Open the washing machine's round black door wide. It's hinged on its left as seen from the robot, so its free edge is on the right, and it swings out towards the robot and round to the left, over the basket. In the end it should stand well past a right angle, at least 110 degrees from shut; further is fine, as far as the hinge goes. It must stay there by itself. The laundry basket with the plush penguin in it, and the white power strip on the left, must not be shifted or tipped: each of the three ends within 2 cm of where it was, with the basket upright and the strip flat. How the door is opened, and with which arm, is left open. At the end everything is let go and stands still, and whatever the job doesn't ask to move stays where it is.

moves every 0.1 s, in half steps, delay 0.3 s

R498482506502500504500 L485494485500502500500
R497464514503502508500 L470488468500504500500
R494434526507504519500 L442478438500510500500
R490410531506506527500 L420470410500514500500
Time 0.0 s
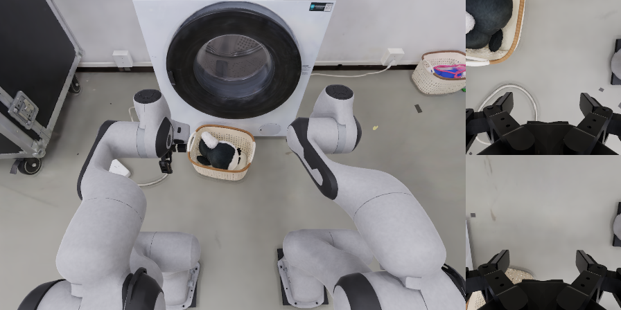C559 R568702367502600502502502400085e569619247 L443704361499600498498498400085e444620244

R487390537508506533500 L402462385502516500500
R485378541507504537500 L395460370504518498500
R483374547509502539500 L396462362506520498500
R480376551507502539500 L398466362506520498500
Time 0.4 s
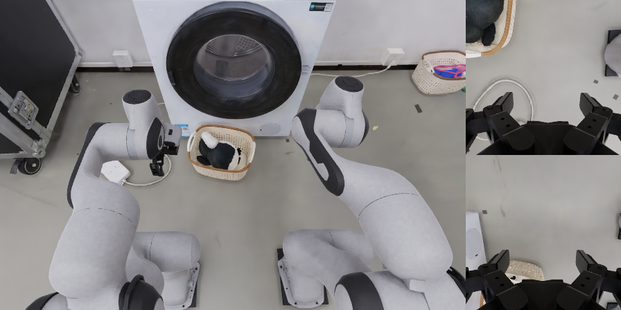C559 R568693371495600507499507400085e570619247 L435701355498600496495496400085e444623239

R478378557507502539500 L401468365506520500500
R478382563505502536500 L403470369504520500500
R475384568505502536500 L405472373504520500500
R477386571505500536500 L402470377502520498500
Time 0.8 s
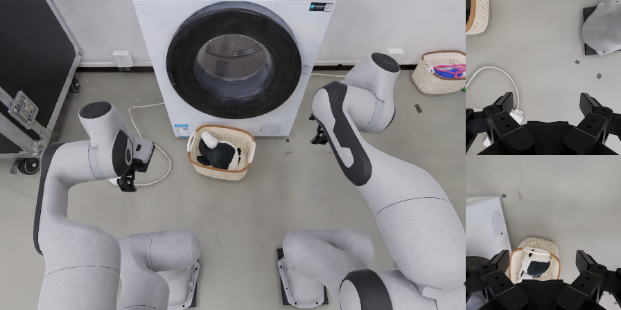C559 R567673377478596515493514401085e572619248 L417694337499600497487496401085e447635224

R475386574505502536500 L402464379502522498500
R477384575505502536500 L400460379502522498500
R474386578505502536500 L398458378502520498500
R472386578505502536500 L398458380502520500500
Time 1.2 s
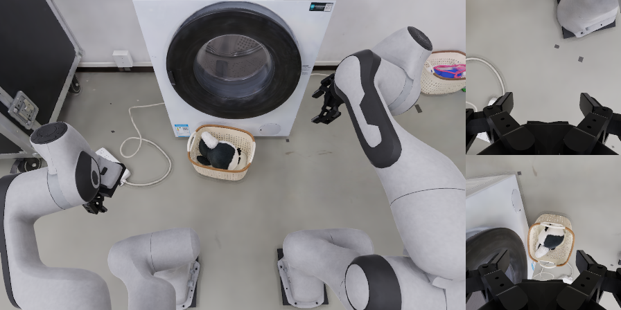C559 R564654386462590523487519403085e574617254 L401689319498600498478497402085e451647214

R470388584505504536500 L400460381502520498500
R468392588505504536500 L400460381500520498500
R466404586504504532500 L408464389500520498500
R466416586502504530500 L415466400500518498500
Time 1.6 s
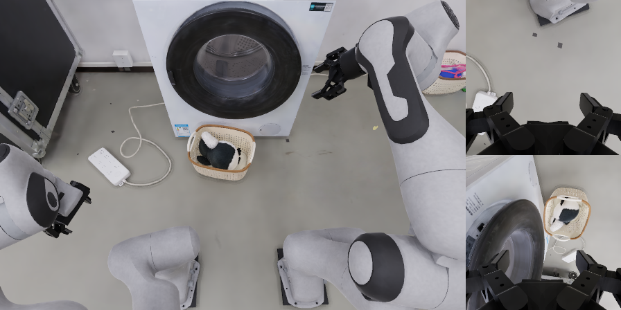C559 R560636396447579530481523405085e576614262 L385683301498600498469498405085e452653210

R469436576500504526500 L432472417500516498500
R471450570500502522500 L443476432500514498500
R478466557499502516500 L457482451498512498500
R483476547499502514500 L468488466498512498500
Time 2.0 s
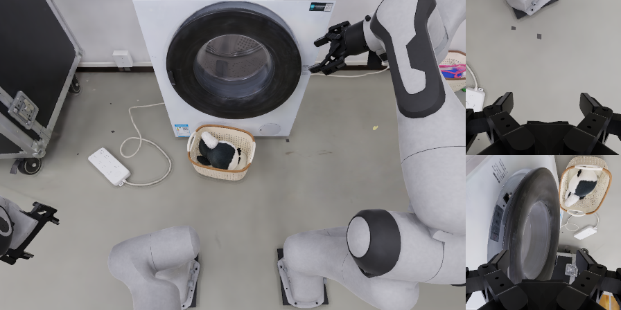C559 R556622407436568535475525406085e577612271 L370677284497600499462498408085e451655209

R488484533499502510500 L479494480498510498500
R490490523497502508500 L489498491496508498500
R493492516498502506500 L492500495496506498500
R495492514498502506500 L494500496496506498500
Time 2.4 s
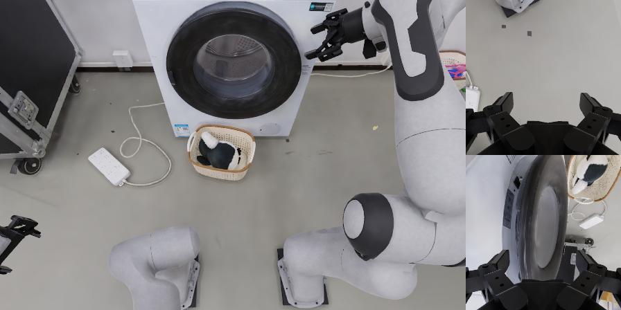C559 R553617414432563536473524407085e577611277 L364674276497600500459499409085e450655209

R495494512498502506500 L494500496
R495494512498502506500 L494500496
R495498512 L494500498
R497500510 L496500498
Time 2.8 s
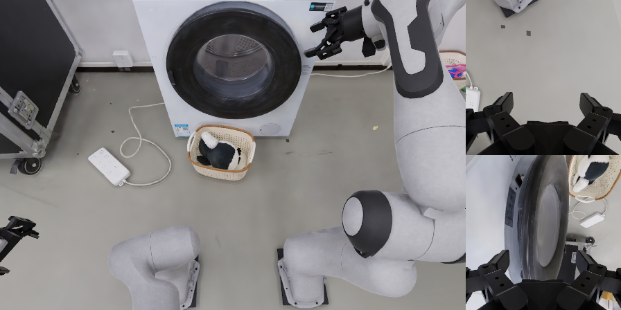C559 R553616415431563536473524407085e576611279 L364674276498600500458499409085e449655208

R497500508
R500500504
hold
hold
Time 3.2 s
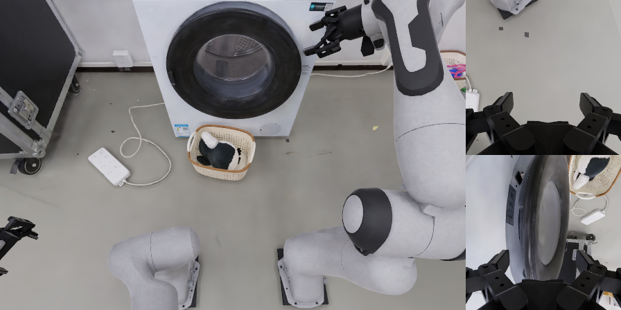C559 R552616416430562536472522407085e577611280 L363674276498600499456498410085e447656208

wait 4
R481514511
R464530526
R447546534
R437560538
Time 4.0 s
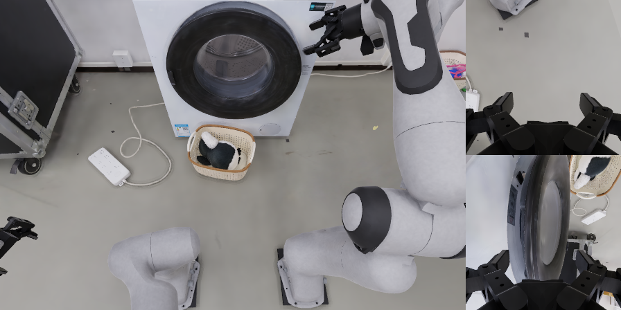C559 R552616417430562536471522407085e577611281 L363674276499600499455498410085e447656208

R440560530
R447552518
R460540505
R470530496
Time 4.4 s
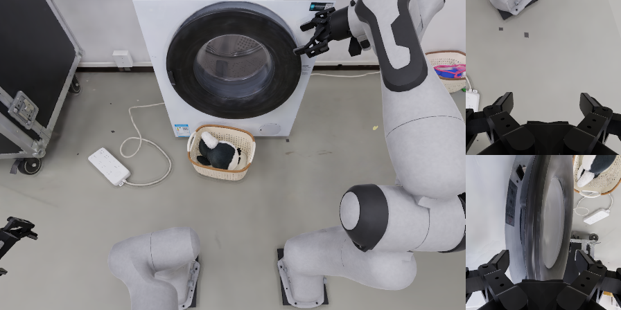C559 R546621421430561537471522407085e576611282 L363674275499600499456498410085e447656208

R481522487
R487516481
R490510467
R491506453
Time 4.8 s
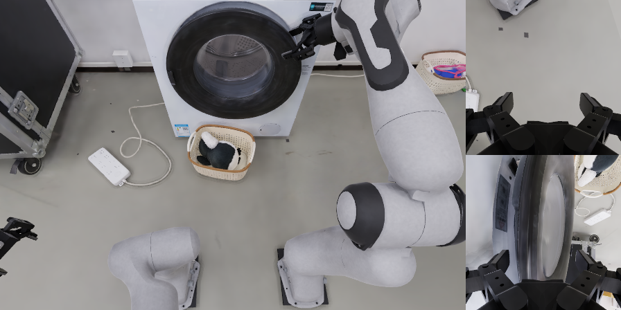C559 R539626424430562536471522407085e575611284 L363674275499600499456498410085e447656208

R493504433
R494506419
R491508399
R488510381
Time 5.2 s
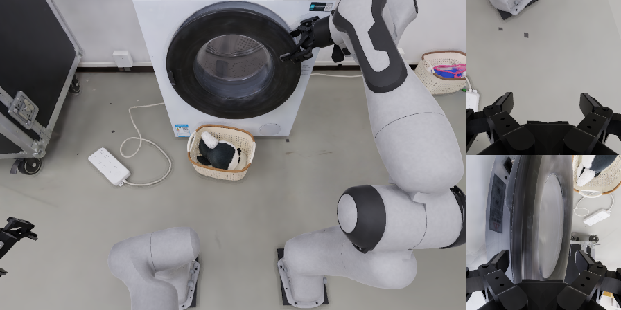C559 R538627422430562536471521407085e575611282 L363674275499600499456498410085e447656208

R480512356
R475516338502500494500
R466518329503502492500
R460522327503502490500
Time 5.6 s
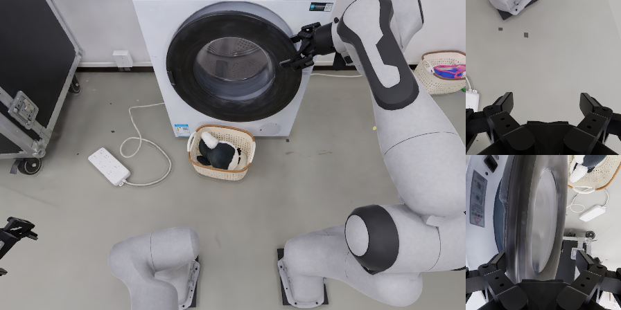C559 R537626412428560536471521407085e577612271 L363674275499600499456498410085e447656208

R454526330503502490500
R447528338503502490500
R443530346503504490500
R438532353503504490500
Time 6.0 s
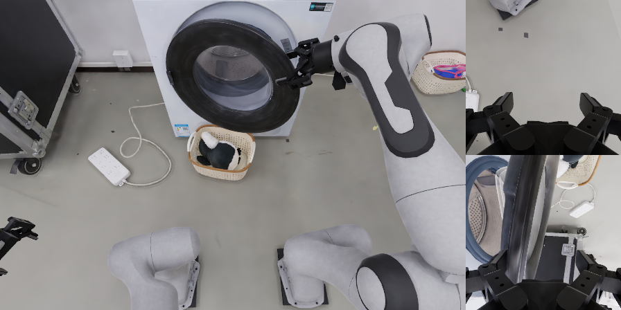C559 R531624391427559535472521406085e579618253 L363674275499600499456498410085e447656208

R432532363503504490500
R427532368503506490500
R419532376503506492500
R410530383500504494500
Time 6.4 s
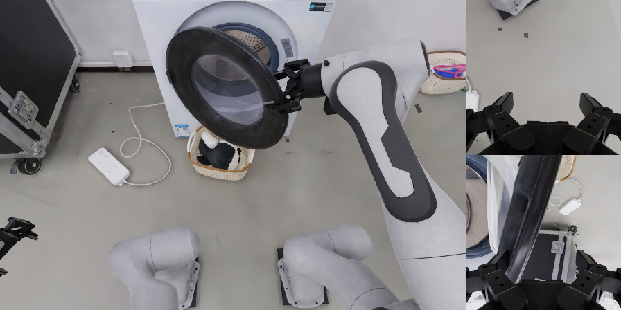C559 R520624369427559534473521406085e580628236 L363674275499600499456498410085e447656208

R403530391502504494500
R399530399502504494500
R392530408502504496500
R388528414
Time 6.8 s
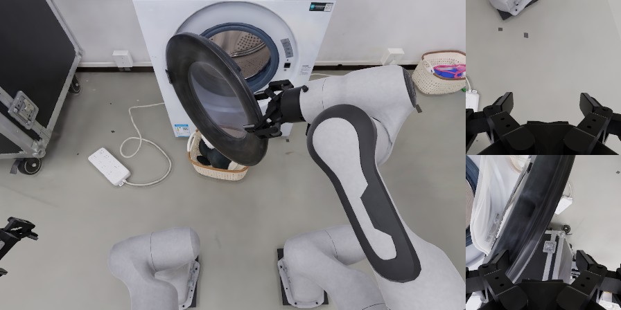C559 R507624351428560535473521406085e579637224 L363674275499600499456498410085e447656208

R381528423
R379528429
R374526439
R369522447
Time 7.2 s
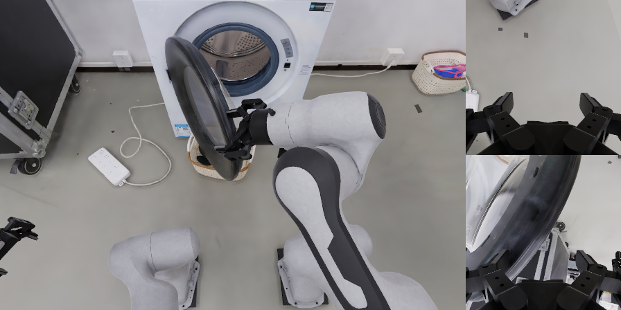C559 R489625337429560536472522407085e577644219 L363674275499600499456498410085e447656208

R363520456
R358518468500500494500
R351516483498500494500
R348514497498502494500
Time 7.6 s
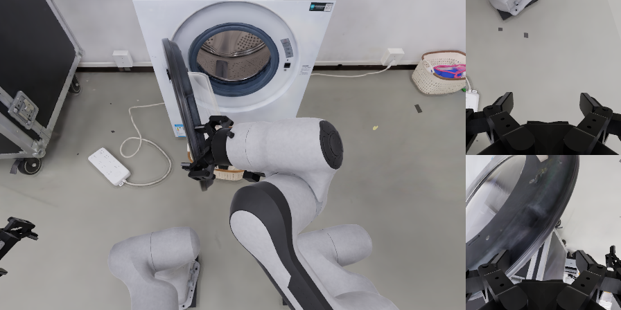C559 R471626326428560536471522407085e574646217 L363674275499600499456498410085e447656208

R345514511498502494500
R340512519498500494500
R340512529498500494500
R339512535496500494500
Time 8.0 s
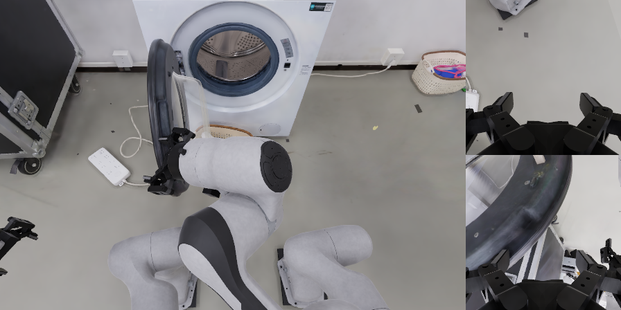C559 R450626320429559537471523407085e568643219 L363674275498600499456498410085e447656208

R341512543
R342512551
R354512556
R364512558
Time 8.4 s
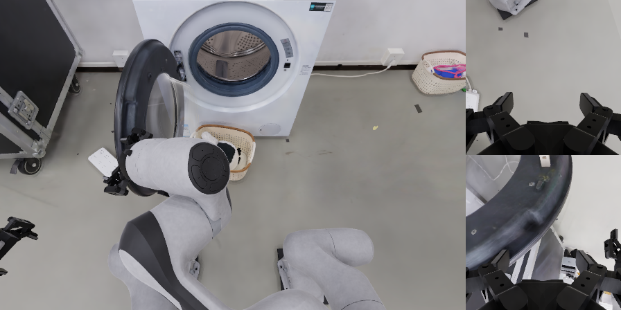C559 R428627320429560538471523407085e555637226 L363674275498600499456498410085e447656208

R384512558
R400512557
R422514551
R437514546
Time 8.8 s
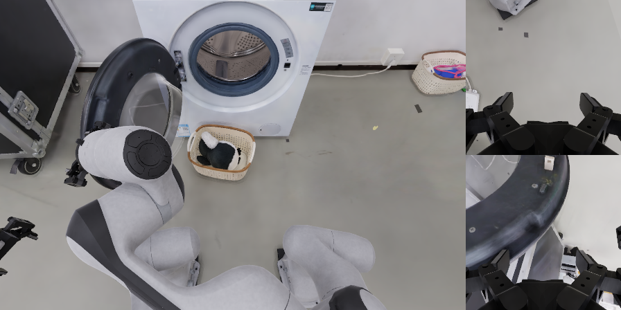C559 R407627325429560537471522407085e540633236 L363674275498600499456498410085e447656208

R455514539502500494500
R466516532502500494500
R480518525502500494500
R488522521501500492500
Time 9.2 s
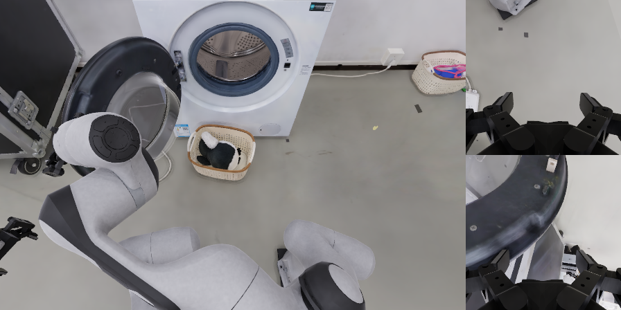C559 R395626330428560536471521407085e531632244 L363674275498600499456498410085e447656208

R493524518501502492500
R495526518501502492500
R497526518501502492500
R497528520501502492500
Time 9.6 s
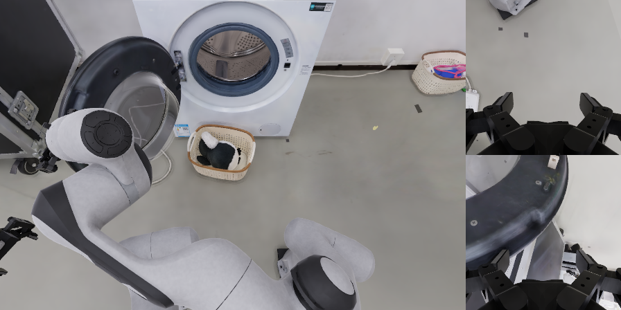C559 R392625331428559536471522407085e528632247 L363674275498600499456498410085e447656208

R499524518501500492500
R501520516
R501516512
R501510508
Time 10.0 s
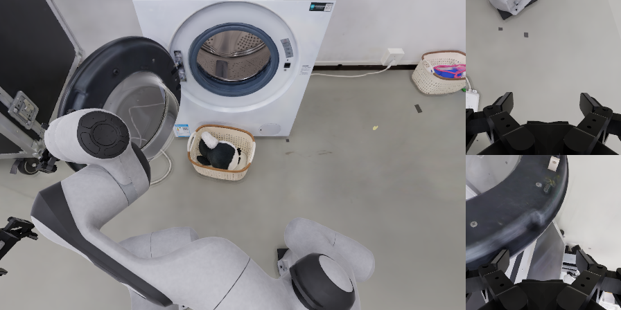C559 R392626332429560536471523407085e528632247 L363674275498600499456498410085e447656208

R502506502
R502506502
R502506502
R502506502
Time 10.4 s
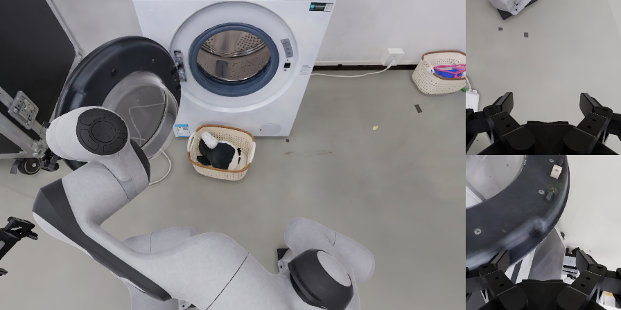C559 R392627333430561536472523407085e528631249 L363674275498600499456498410085e447656208

R516494495
R529482488
R554460474
R577440461
R586430448
R586432444
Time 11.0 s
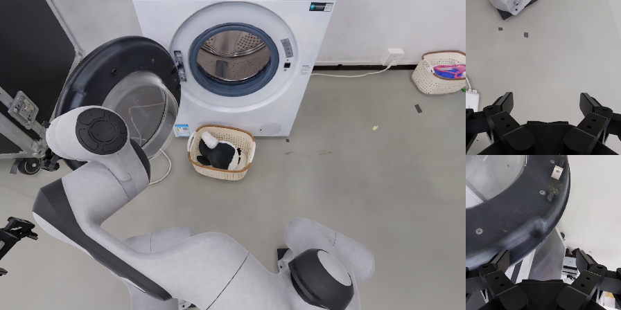C559 R393627333430562537472524407085e529631248 L363674275498600499456498410085e447656208

R572446449
R559460458
R540476471
R528488478
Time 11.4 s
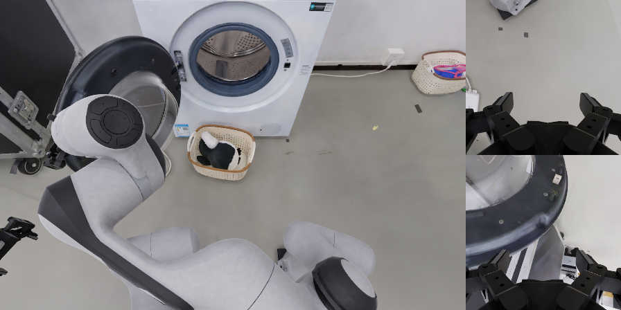C559 R403617329430562536473524407085e535629245 L363674275498600499456498410085e447656208

R519492483
R517494483
R515492483
R515490481
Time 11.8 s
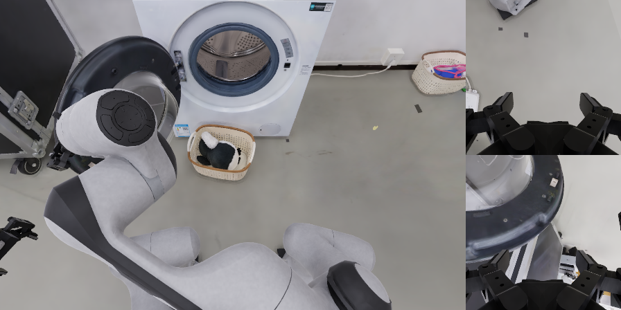C559 R407614327430562535473523406085e539628244 L363674275498600499456498410085e447656208

R513490483
R511494487
R506498494
hold
